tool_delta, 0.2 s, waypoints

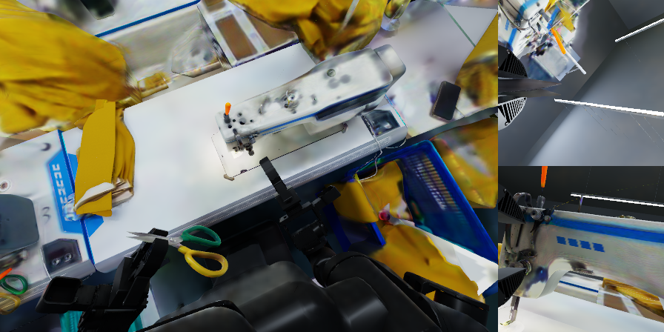R 44 547 129, -52 -9 85, 13 98 18, 50. L -166 390 -57, 58 -39 72, 34 -68 -64, 20. Camera 699, 0 98 21, 100 0 0

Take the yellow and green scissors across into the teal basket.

R485517497492510515501 L500500500500500500480
